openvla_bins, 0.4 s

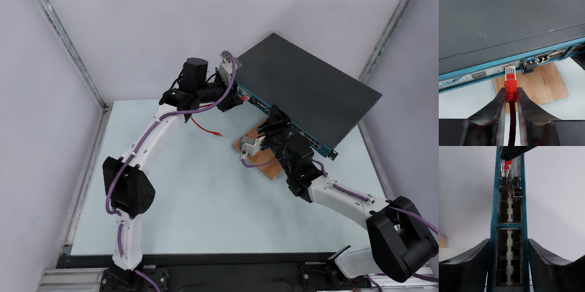R 162 -99 827, -39 -77 50, 0 -55 -84, 42. L 63 -151 853, 85 -18 50, 46 72 -52, 12. Camera 925, -3 -56 -83

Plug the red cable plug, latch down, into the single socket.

128 128 128 128 128 128 102 128 124 127 137 126 113 0
